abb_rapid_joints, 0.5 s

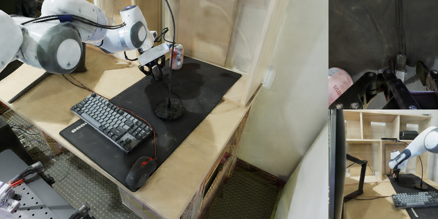R joints 8 69 3 -51 -22 132 -37, 836 100 18, 26 -20 -95, -81 50 -32, 40. Camera 96 -487 614, 61 45 -66, 59 -81 0
MoveAbsJ [8.2,69.3,3.1,-51.0,-21.9,132.0,-37.3], vmax, fine, tool0;
g_MoveTo 39.7;

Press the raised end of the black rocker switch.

MoveAbsJ [7.5,73.9,4.4,-44.3,-20.6,130.6,-39.7], vmax, fine, tool0;
g_MoveTo 36.5;
